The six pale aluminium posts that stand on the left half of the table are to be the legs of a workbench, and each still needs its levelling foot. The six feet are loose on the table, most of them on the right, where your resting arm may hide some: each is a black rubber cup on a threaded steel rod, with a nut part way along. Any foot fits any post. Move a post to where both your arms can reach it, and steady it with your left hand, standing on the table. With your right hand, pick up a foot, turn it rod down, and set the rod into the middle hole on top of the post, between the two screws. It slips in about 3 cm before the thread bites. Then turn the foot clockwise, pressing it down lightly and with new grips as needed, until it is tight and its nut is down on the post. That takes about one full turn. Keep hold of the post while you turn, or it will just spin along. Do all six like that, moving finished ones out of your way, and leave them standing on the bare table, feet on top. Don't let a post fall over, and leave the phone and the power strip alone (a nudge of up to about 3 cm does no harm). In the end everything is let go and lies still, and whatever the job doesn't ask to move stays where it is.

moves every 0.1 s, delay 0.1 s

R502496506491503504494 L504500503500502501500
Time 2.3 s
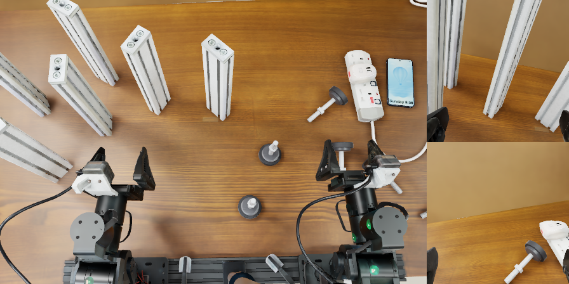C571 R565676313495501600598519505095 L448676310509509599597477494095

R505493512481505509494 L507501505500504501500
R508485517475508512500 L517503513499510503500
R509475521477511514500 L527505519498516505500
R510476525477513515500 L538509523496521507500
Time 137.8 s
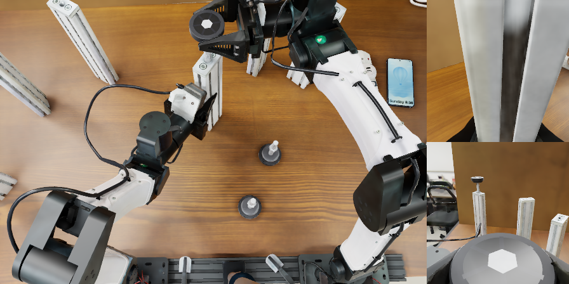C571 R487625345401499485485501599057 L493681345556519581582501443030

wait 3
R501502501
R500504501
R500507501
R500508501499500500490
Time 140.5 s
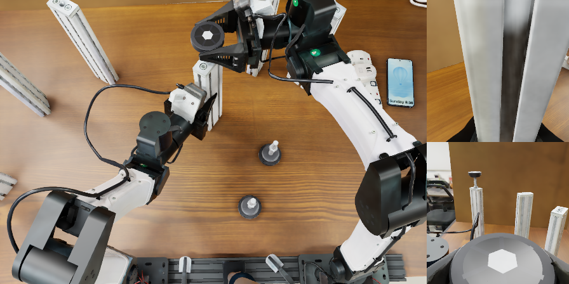C571 R487632345400498492492500600057 L493681345556519581582501443030

R504508520497541499490
R507508521497545499490
R509508521497547499490
R512508521497548499490
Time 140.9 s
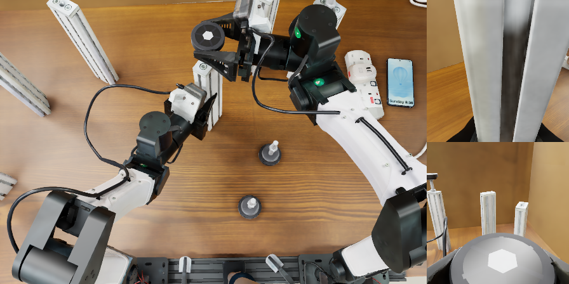C571 R488632347405498530530500595057 L493681345556519581582501443030

R514508519497549499490
R516508518497550499490
R518508516497550499490
R520508514498550499490
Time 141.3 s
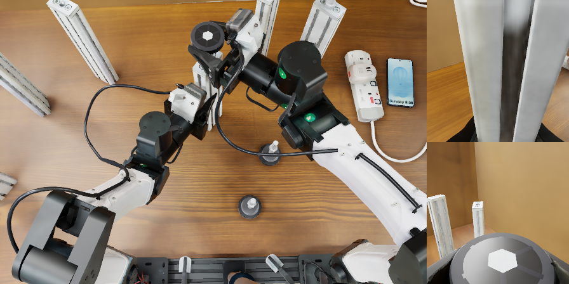C571 R489632349426498568568501574057 L493681345556519581582500443030

R522508511498550499490
R523508508498550498490
R523508505498549498490
R521507504498548498490
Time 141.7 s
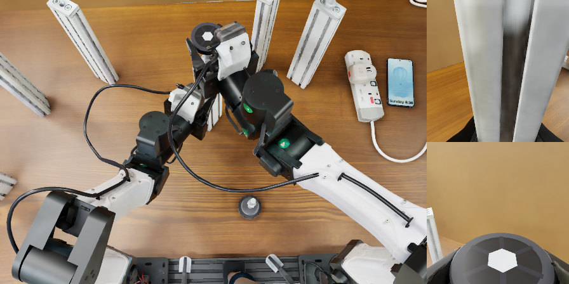C571 R491632349458498591591501542057 L493681345556519580582501443030

R520507502498548498490
R520507500498548498490
R518506498498547499490
R516506497498545499490
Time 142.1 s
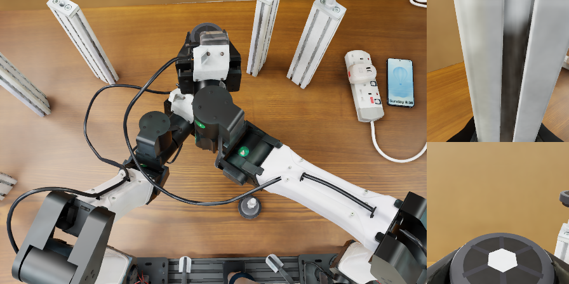C571 R493632349506499600600500494057 L493681345556519581582501443030

R512506497499540499490
R509505497499535499490
R506506498499526499490
R504505498499518499490
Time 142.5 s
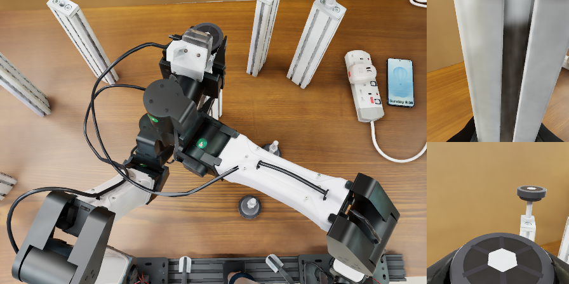C571 R495632348540499591591499460057 L493681345556519581582501443030

R503505499499511500538
R501505499499507500538
R501502499501504501522
R502490499503503504500
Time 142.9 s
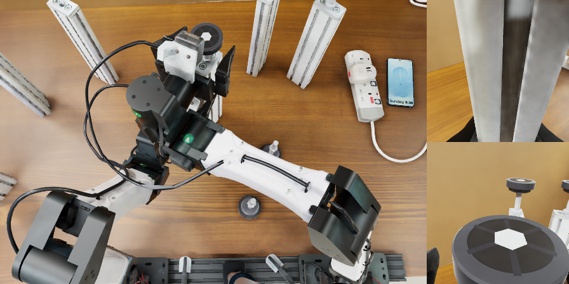C571 R494637349547500588588495453093 L493681345556519581582501443030

R503487498502502503500
R502491498
R495492501500493500500
R488491504501484501500
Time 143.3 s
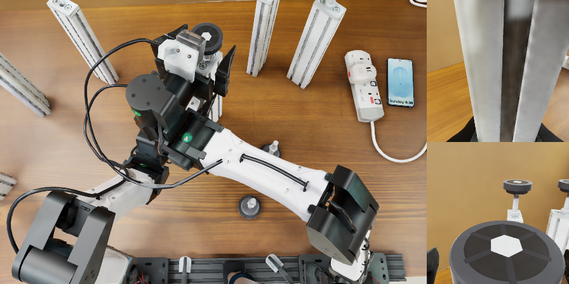C571 R495635348548499588588497452093 L493681345556519581582501443030

R484492503500471501500
R484493500500461501500
R485491497500454502500
R483492496501449503500
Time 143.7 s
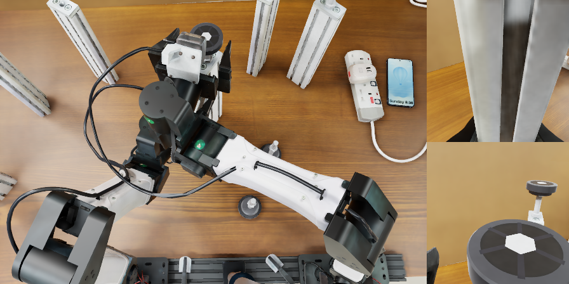C571 R492634349520501598598497480093 L493681345556519581582501443030

R482495494501446502500
R478500491500443501500
R476501486500442500500
R475502481500441501500
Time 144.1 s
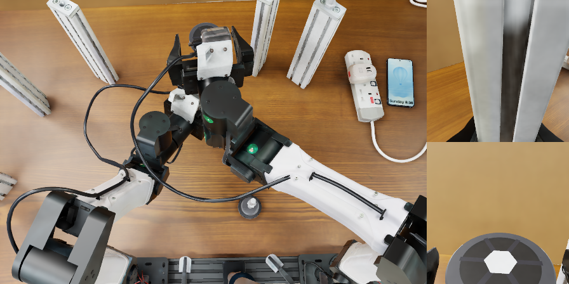C571 R492632350473501596596500527093 L493681345556519581582501443030

R477503476500440500500
R479504472500440500500
R482504469500440500500
R484504466500440500500
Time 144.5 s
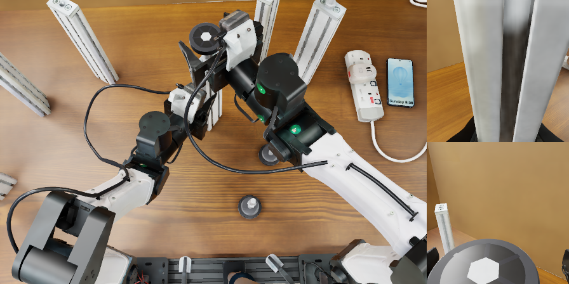C571 R490632351431500572572502569093 L493681345556519581582501443030

R486504466500440500500
R487503469500441500500
R492500470501442501500
R496499472501444501500
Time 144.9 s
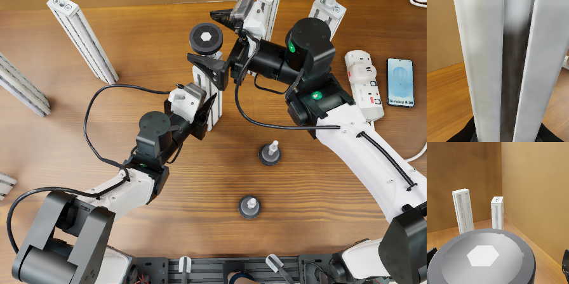C571 R488633349404500529529503596093 L493681345556519581582501443030

R499500476501450501500
R501501479501456501500
R503501482501466500500
R504501485500475500500
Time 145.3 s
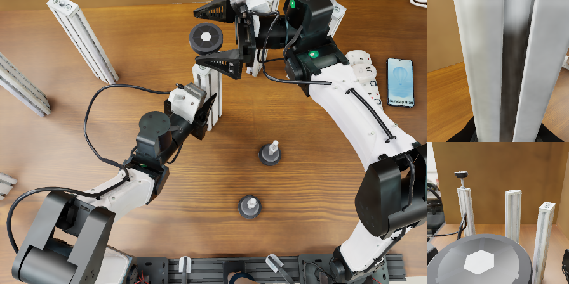C571 R486633347401499488488506599093 L493681345556519581582501443030

R505499487503484501500
R505499490503490501500
R505501494503494501500
R504502497503496501500
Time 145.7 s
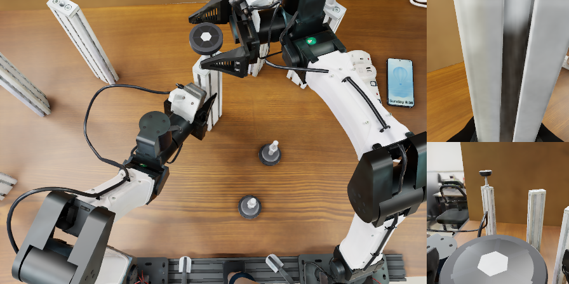C571 R486632345403499478477505597093 L493681345556519581582501443030

R504503498502497501500
R503503499
R502502499
R501502500
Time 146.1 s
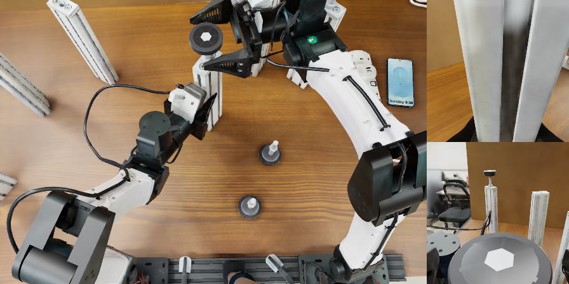C571 R487632344403499475475502597093 L493681345556519581582501443030

R500502500
R500502501
R500502501
R500502501
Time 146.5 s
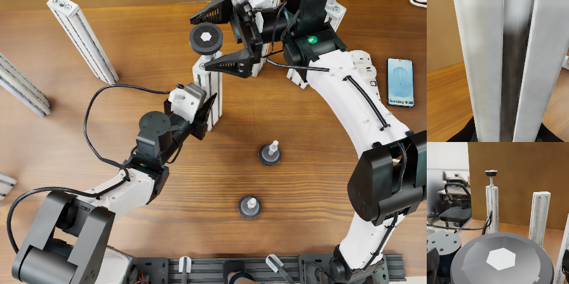C571 R487632344403499474474501597093 L493681345556519581582501443030

R500502501
R500502500
R500502500
R499502500
R499502500
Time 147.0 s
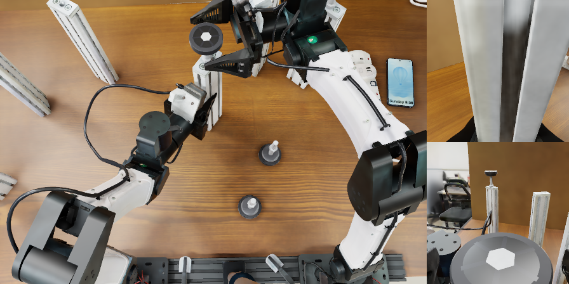C571 R487632344403499474474502597093 L493681345556519581582501443030

R500502500
R500502500
R500502500
hold
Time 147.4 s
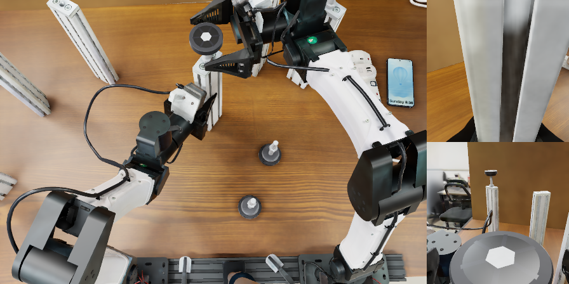C571 R487633344403499474474503597093 L493681345556519581582501443030

hold
hold
hold
R500499500500500500460
R500499500500500500460
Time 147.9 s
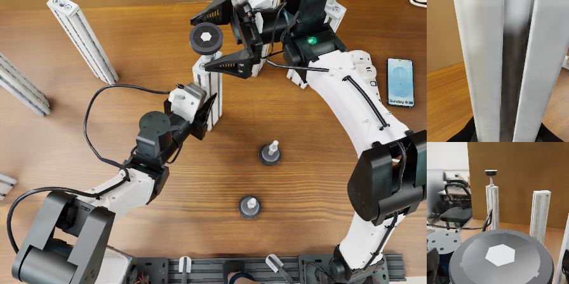C571 R487633344403499474474503597072 L493681345556519581582501443030

R500499500500500500473
R500499500500500500487
R500499500500500500488
R500499500500500500488
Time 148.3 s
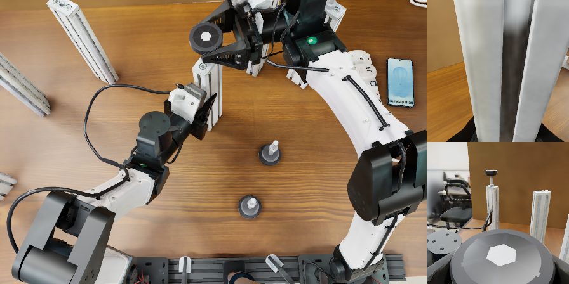C571 R487633344403499474474503597057 L493681345556519581582501443030

R499502506500508500490
R499505513501516500490
R500505517499529500490
R501505521499539499490
R503505523498548499490
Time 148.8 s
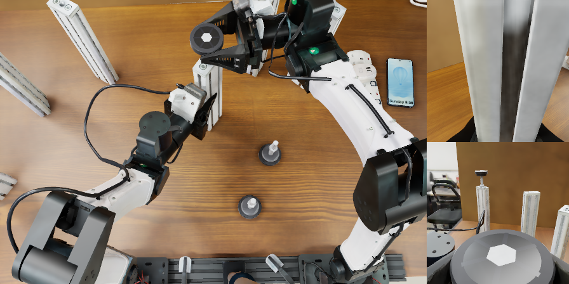C571 R488633344400498492492501600057 L493681345556519581582501443030

R507505525499553499490
R511505525499556499490
R515505525499557499490
R518505523499558499490
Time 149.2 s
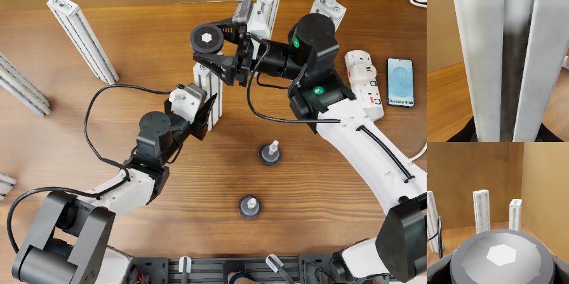C571 R488633346408499539539501592057 L493681345556519581582501443030

R521505520499558499490
R523505517499558499490
R525505513499558499490
R526505509499558498490
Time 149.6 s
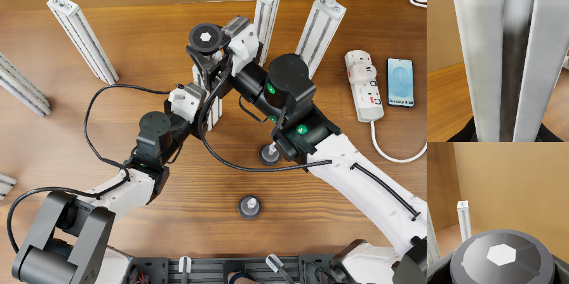C571 R489633348434499575575502566057 L493681345555519581583500444030

R528505506499557498490
R525504503499556498490
R523504501499556497490
R521504498499554497490
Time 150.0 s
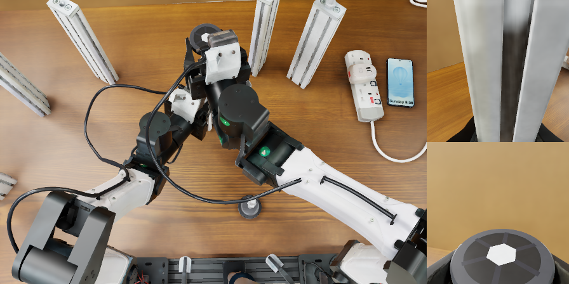C571 R492633349485499599599502515057 L493681345556519581582501443030

R518504495499553497490
R514504495498546497490
R510504495498541497490
R507503496498530498490
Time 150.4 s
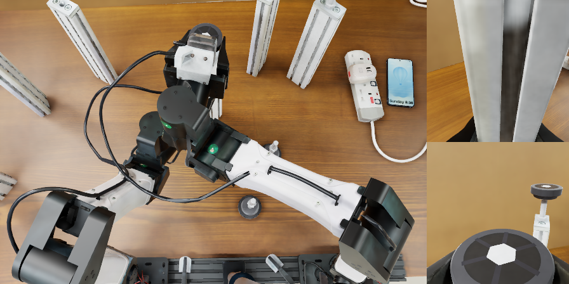C571 R494633348531499595595502469057 L493681345555519581583500444030

R504503496498521497490
R504502496499513498538
R502503497499508498538
R501501497499505498522
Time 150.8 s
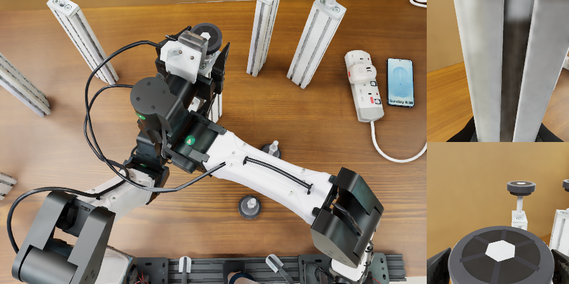C571 R494636348546499589589500454093 L493681345555519581583500444030

R500495497
R500493497
R499493498
R492492502501491501500
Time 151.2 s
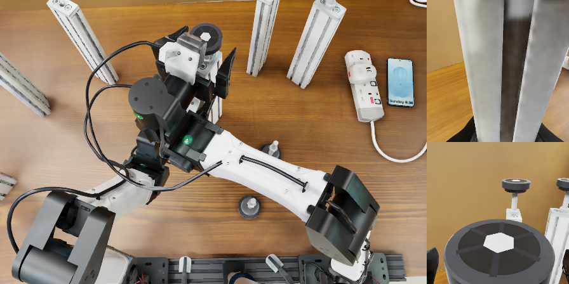C571 R495635348549499587587498451094 L493681345556519581582500443030

R486491506500483500500
R483493505500470500500
R483492502500461501500
R486489497501454504500
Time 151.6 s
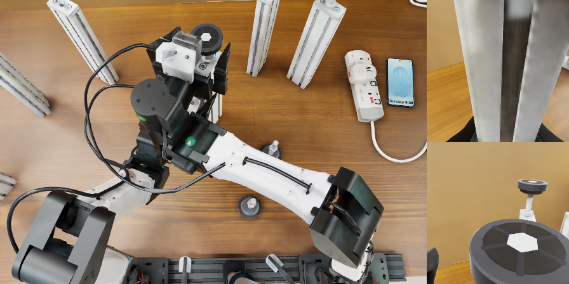C571 R491636349530500595595494470094 L493681345556519581582501443030

R485488495501449505500
R485493494501446505500
R481497491500444504500
R479500486499442503500
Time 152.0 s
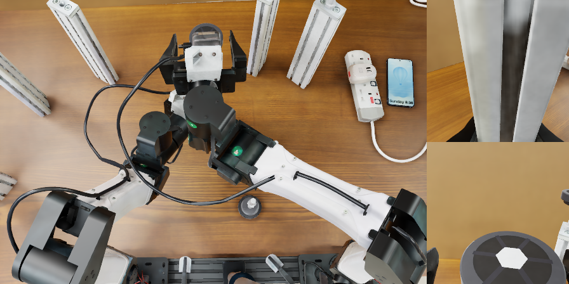C571 R491633350485500599599497515094 L493681345556519581582501443030

R478500481499441502500
R480501476498441502500
R482503472498440501500
R484505469497440501500
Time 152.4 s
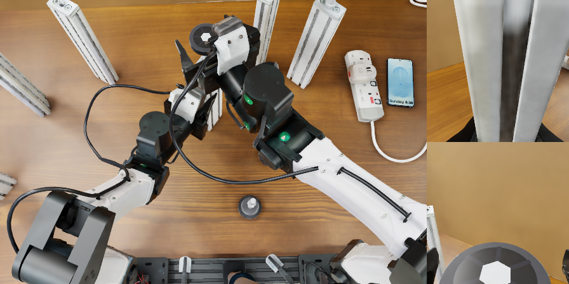C571 R490632351440499580580498560094 L493681345556519581582501443030

R487506466497441500500
R488505466497441500500
R490503468497441500500
R494501470497443501500
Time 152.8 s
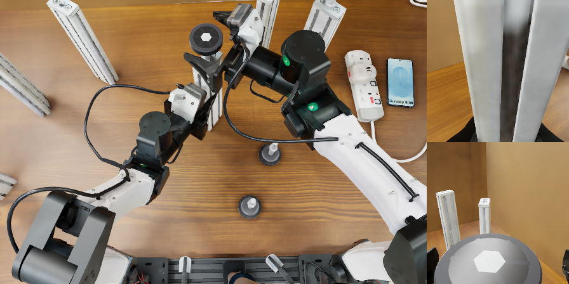C571 R488633349411500546546499589094 L493681345556519581582501443030

R498499471498444501500
R501499475498450500500
R504499479497456500500
R505498482499467500500
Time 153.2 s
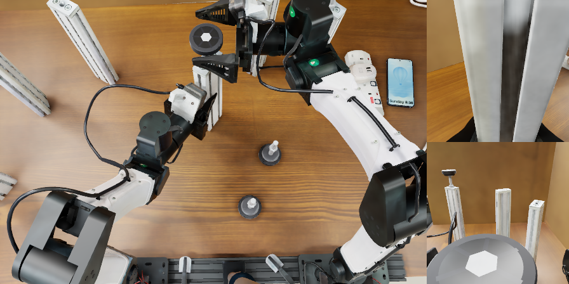C571 R486633348400499500500501600094 L493681345556519581582501443030

R506499485499476500500
R507497487501485501500
R507497490502490501500
R506499493500494500500
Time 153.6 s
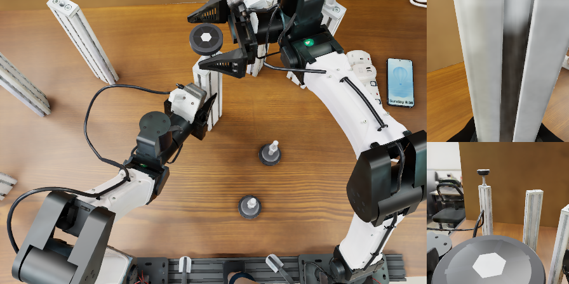C571 R485633345403499477477502597094 L493681345556519581582501443030

R506500496500496500500
R505500498
R505500499
R504500499
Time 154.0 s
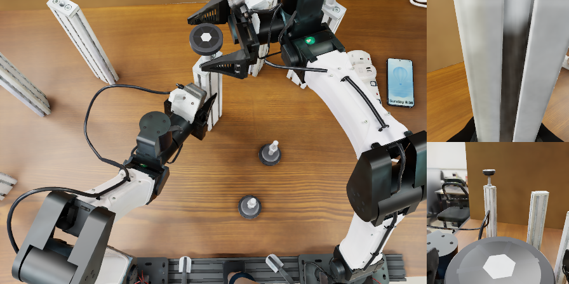C571 R486633344403499475475501597094 L493681345556519581582501443030

R503501499
hold
hold
hold
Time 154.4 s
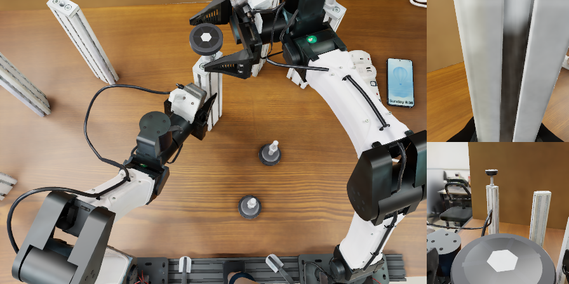C571 R487633344404499474474502596094 L493681345556519581582501443030

hold
R500500501499500500460
R500500501500500500460
R500500500500500500472
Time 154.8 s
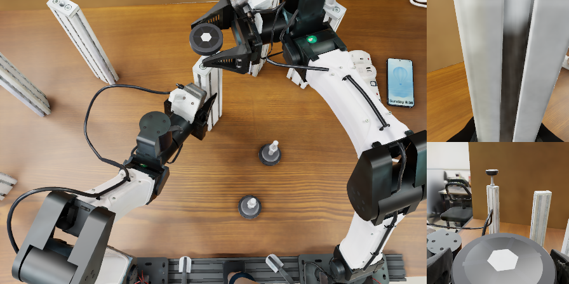C571 R487633344404499474474502596058 L493681345556519581582501443030

R500500500500500500487
R499500500500500500488
R500500500500500500488
hold
R499502505499507500490
R498503510499514500490
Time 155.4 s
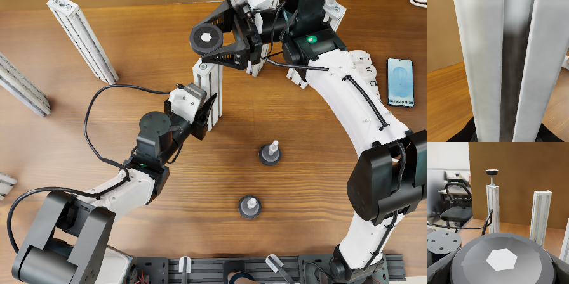C571 R487633344404499473473502596057 L493681345556519581582501443030

R499504513498524500490
R499504517498533499490
R501504519498541499490
R503504520498546499490
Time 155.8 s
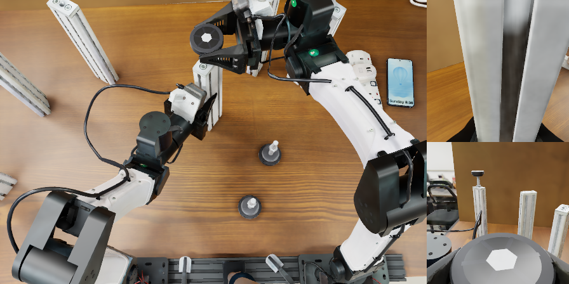C571 R487633344401498489489502599057 L493681345556519581582501443030

R507504521499550499490
R510504522499552499490
R513504521499552499490
R516504520499552499490
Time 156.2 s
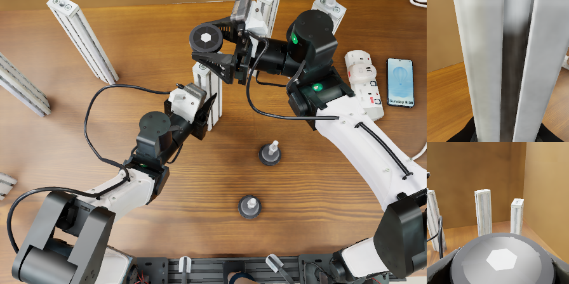C571 R487633347407499536536502593057 L493681345556519581582500443030

R516504515499550500490
R515505510499548500490
R516505508499542499490
R517505506499537499490
